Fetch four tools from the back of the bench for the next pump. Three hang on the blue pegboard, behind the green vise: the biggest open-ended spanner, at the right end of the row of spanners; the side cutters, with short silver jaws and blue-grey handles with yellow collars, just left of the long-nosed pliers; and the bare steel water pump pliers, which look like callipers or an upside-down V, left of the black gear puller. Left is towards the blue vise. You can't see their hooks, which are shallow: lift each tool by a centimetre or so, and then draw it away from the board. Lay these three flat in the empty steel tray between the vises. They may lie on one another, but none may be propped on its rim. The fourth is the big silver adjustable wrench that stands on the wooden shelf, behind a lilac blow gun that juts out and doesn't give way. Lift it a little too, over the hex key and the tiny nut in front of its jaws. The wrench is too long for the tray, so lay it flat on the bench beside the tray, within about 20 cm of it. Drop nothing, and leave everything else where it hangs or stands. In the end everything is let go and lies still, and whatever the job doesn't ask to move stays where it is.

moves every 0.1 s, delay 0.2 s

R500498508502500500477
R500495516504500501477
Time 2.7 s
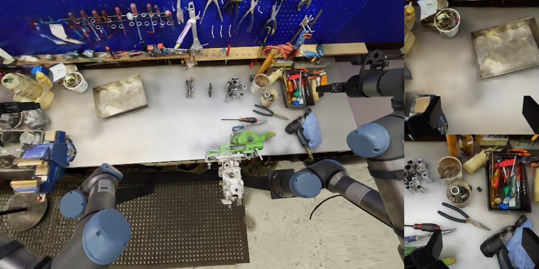C575 R632647340496589546600500509088 L342643316494587548599501510087

R500490538510499502477
R499486553514499503492
R499483566517499503500
R499483567517499503500
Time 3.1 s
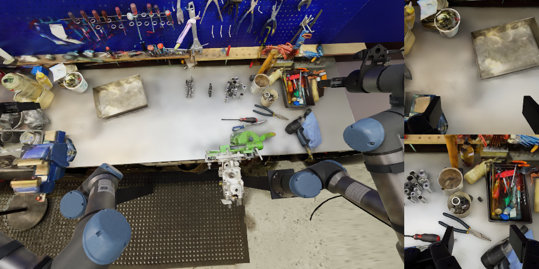C575 R631643351494583555600501510064 L342643316494587548599501510087

R499482571518499502500
R499480574520499502500
R499480577521500501500
R499480577521500501500
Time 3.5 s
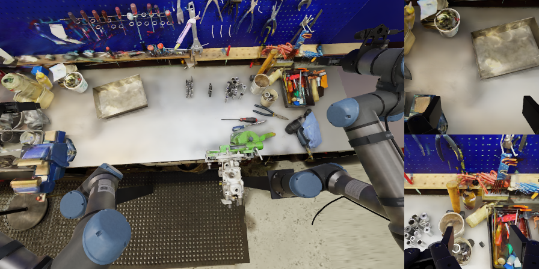C575 R631636380490565575599502511064 L342643316494587548599501510087

R499481577521500500500
R499482577521500500500
R499485575520501499500
R498487572518501499500
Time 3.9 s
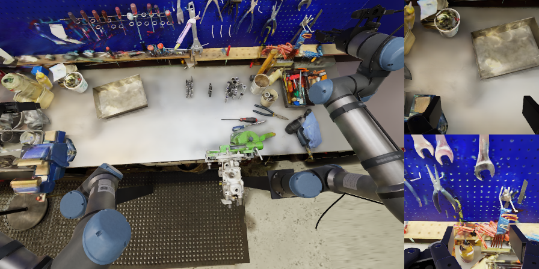C575 R630630405490546588599499512064 L342643316494587548599501510087

R499490567516502498500
R499492565514501499500
R499495549510501499500
R500497534506500499500
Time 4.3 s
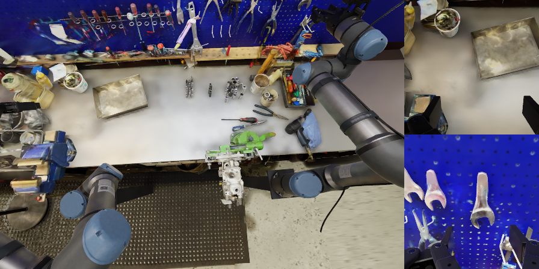C575 R629626433492525597599495509064 L342643316494587548599501510087

R500499514
R501499506
hold
hold
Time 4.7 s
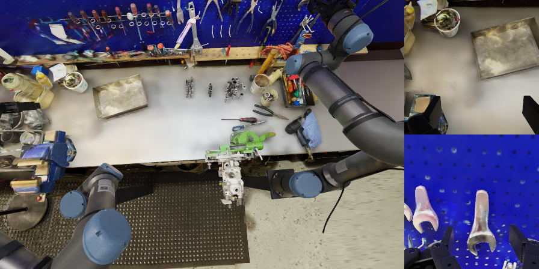C575 R629625439492521597599494509064 L342643316494587548599501510087

R501502506
R501504511500500501500
R502511524
R502515532500500502500
R502517537
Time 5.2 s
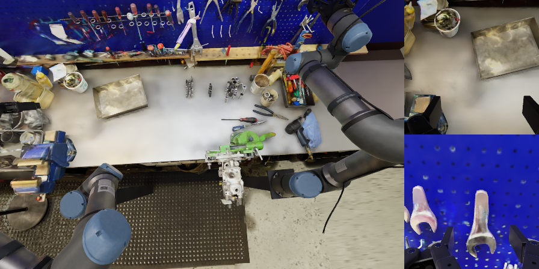C575 R629627443492521597599495509064 L342643316494587548599501510087

R501514536
R500510529
R499507523
R499504514
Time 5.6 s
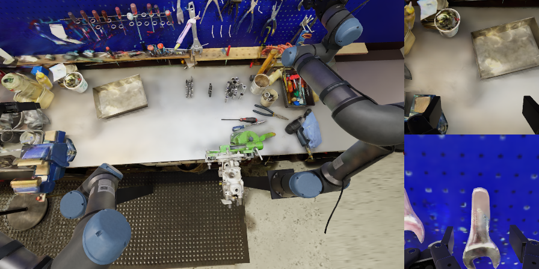C575 R630632456492521597599496509064 L342643316494587548599501510087

R500503510
R500502504
R500501502
hold
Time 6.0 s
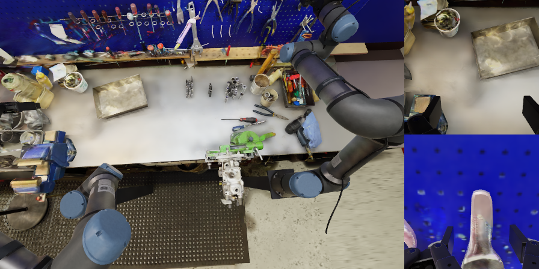C575 R629633459492521597599496509064 L342643316494587548599501510087

hold
R500500500500500501460
R500500500500500501460
R500499500500500500460
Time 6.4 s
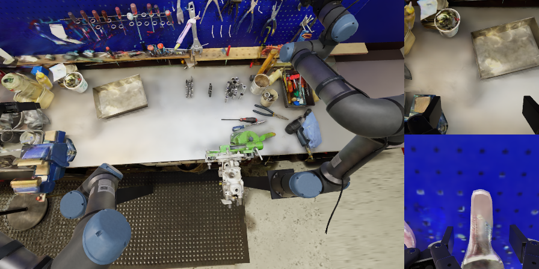C575 R629633459492521597600496509056 L342643316494587548599501510087

R500499500500500500460
R500500500500500500460
R500500500500500501460
R500500500500500500460
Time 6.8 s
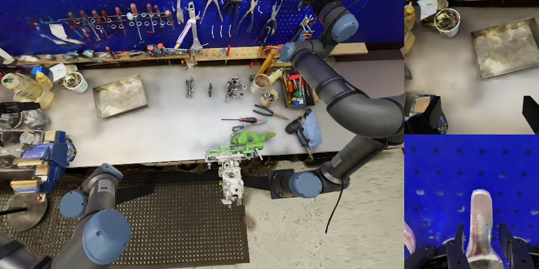C575 R629633460492521597600497509042 L342643316494587548599501510087

hold
R500498500 L500500500500500500493
R500496500 L500500500500500500493
R500492499 L500500500500500500493
R500489498
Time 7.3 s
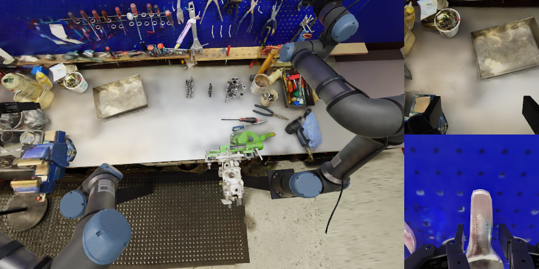C575 R629633460492521597600497509042 L342643316494587548599501510081

R500487492
R500489488
R495494474501499500490
R491498465501498501490
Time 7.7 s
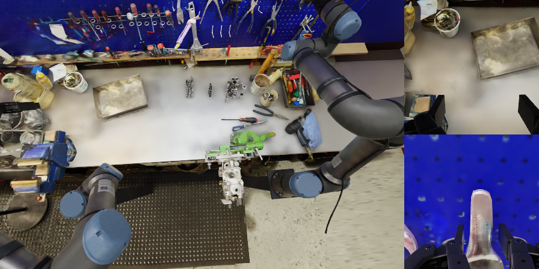C575 R629630458492521597600497509042 L342643316494587548599501510080

R478501451502495502490
R469502446503492504490
R454505442504487505490
R449506444505484506490
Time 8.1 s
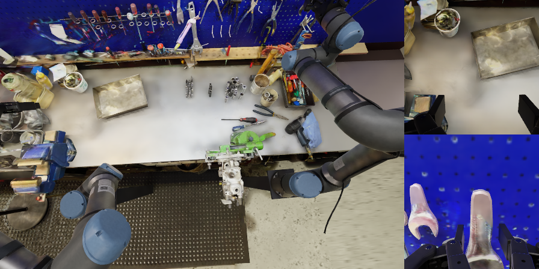C575 R623631442486519597599498515042 L342643316494587548599501510080

R443507449505482507490 L506500501501502500500
R443507454505481507490 L512501503502504499500
R439508456505480507490 L529502507505510498500
R436508455506479507490 L542502510507514498500
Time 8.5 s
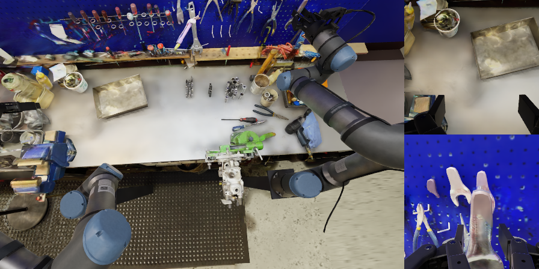C575 R603633423464512593593505535042 L344643316496587549600500508080

R433509455505478508490 L557503513509519497500
R433510456505478507490 L562503514510521497500
R432511457504477507490 L566504515510523496500
R432511457504477506490 L567504514510523496500
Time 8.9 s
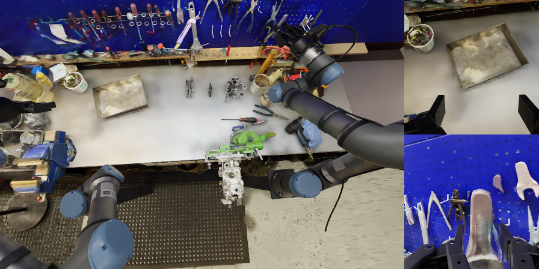C575 R580637407440501580579510560042 L362644320510581557599497487080

R432511459503477506490 L567504514510523495500
R431511459504478505490 L567505514510523495500
R433510461504479505490 L567505515509523494500
R436509462504479505490 L567506515509523494500
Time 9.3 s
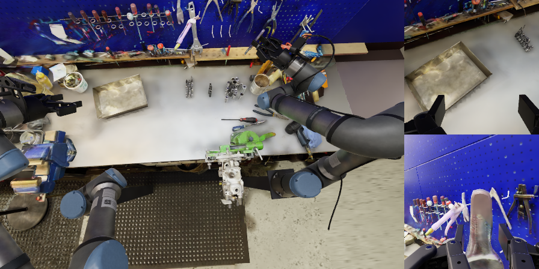C575 R555641392420493559558512580042 L387645326532572561591495458080

R436509463503478504490 L566506514509523494500
R433510462503478504490 L566506514509523494500
R430510461503477503490 L564506513508522493500
R430510460504477504490 L562507513507521493500
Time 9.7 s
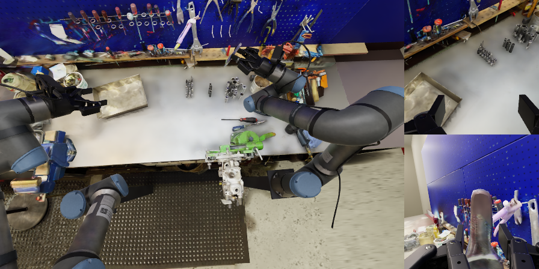C575 R528645376406485531530510595042 L414647332557561555572495431080

R431510461504477503490 L562508513507521493500
R431510461504478503490 L564508513508522492500
R434509462504479502490 L566509514508522492500
R436508463504479502490 L565510514507522492500
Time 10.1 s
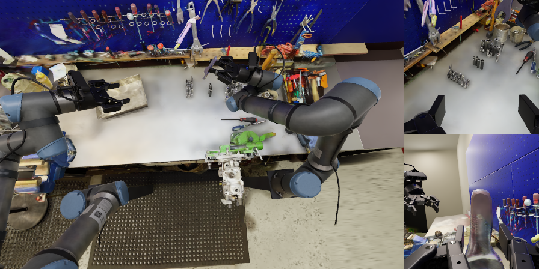C575 R505648364402481506505506600042 L434650336574551544553496415080

R441508466504480501490 L560511513505518494500
R443507467503481501490 L555512512504515494500
R458506475502486500490 L540509509503509496500
R470504482502490500490 L528507507502506497500
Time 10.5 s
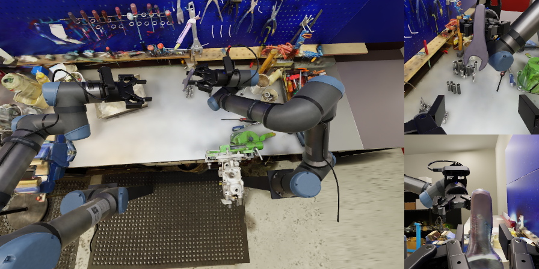C575 R483651351404479480479501598042 L456654341586541528531500405080

R487502493501496500490 L512502503
R494500497 L505501501
hold
hold
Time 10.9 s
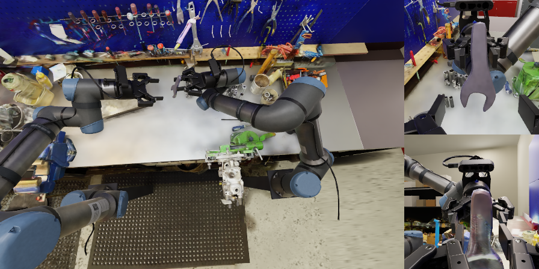C575 R476652346406479472471500596042 L463656342589539525526501404080

hold
L504502502
L509504503
L518509506
L524511508
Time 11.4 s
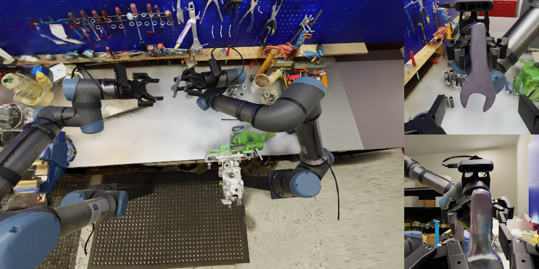C575 R476652346406479472471500596042 L464656343589539525526501404080

L528513509
L527513509
L522511507
L517508505
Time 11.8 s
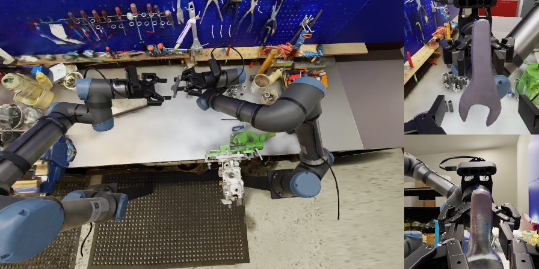C575 R476652346406479472471500596042 L474661346589539525526501404080

L512505503
L509504502
L504502501
L502501501
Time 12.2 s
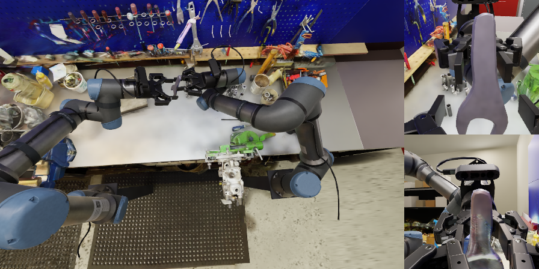C575 R476652346406479472471500596042 L478663347589539525526501404080

hold
hold
L500500500500500501460
L500499500500500501460
